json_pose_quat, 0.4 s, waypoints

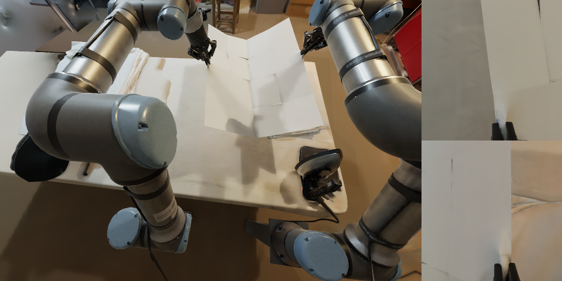R 800 -330 270, 19 27 -94, 7 -96 -26, 9. L 705 112 273, 11 -25 -96, 7 -96 26, 9. Camera 78 3 769, 41 9 -91, 11 -99 -5
{"right": {"position": [0.800, -0.330, 0.270], "rotation": [0.134, -0.986, -0.022, -0.098], "gripper": 0.009}, "left": {"position": [0.705, 0.112, 0.273], "rotation": [0.130, 0.989, 0.042, 0.049], "gripper": 0.009}}

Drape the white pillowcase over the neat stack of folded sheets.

{"right": {"position": [0.808, -0.462, 0.261], "rotation": [0.135, -0.986, -0.032, -0.096], "gripper": 0.000}, "left": {"position": [0.705, -0.018, 0.265], "rotation": [0.129, 0.989, 0.049, 0.050], "gripper": 0.000}}
